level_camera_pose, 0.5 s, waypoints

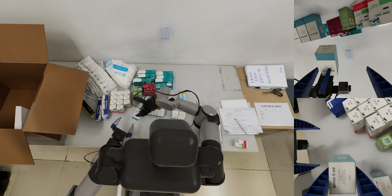R -75 1039 348, -59 81 -5, 33 30 89, 41. L -160 1059 289, 41 15 90, -88 -20 43, 96. Camera 1218, -1 91 41, 100 1 0
R481760337441581495533530589041 L460765322541515590412480543096

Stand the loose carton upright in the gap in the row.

R488762336444583495532526591035 L454762320541515590412480543096
